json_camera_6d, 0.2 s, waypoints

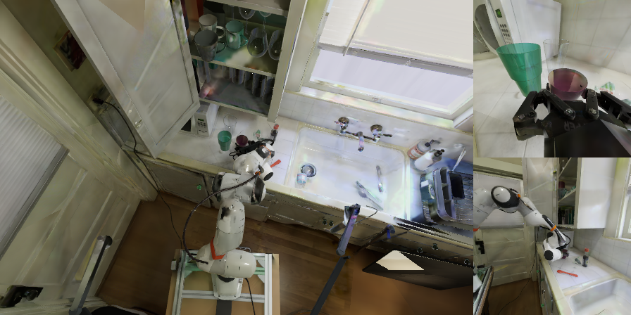R 30 -100 1651, -43 -60 67, 89 -38 23, 72. Camera 1493, 1 -45 -89
{"arm": {"position": [0.030, -0.100, 1.651], "rotation": [-0.115, -0.699, -0.705, 0.894, -0.382, 0.233], "gripper": 0.072}}

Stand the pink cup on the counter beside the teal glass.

{"arm": {"position": [0.036, -0.106, 1.664], "rotation": [-0.121, -0.682, -0.721, 0.907, -0.371, 0.198], "gripper": 0.038}}
